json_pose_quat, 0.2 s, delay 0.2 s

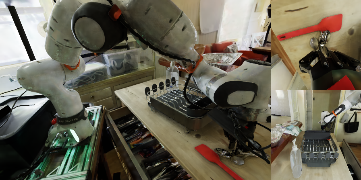R 652 -226 23, -1 1 -100, -11 99 1, 19. Camera 274 -554 494, 6 90 -43, 99 -12 -11
{"arm": {"position": [0.652, -0.226, 0.023], "rotation": [0.003, 0.054, -0.999, -0.003], "gripper": 0.019}}

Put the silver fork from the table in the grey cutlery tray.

{"arm": {"position": [0.653, -0.228, 0.023], "rotation": [0.000, 0.054, -0.999, 0.000], "gripper": 0.000}}
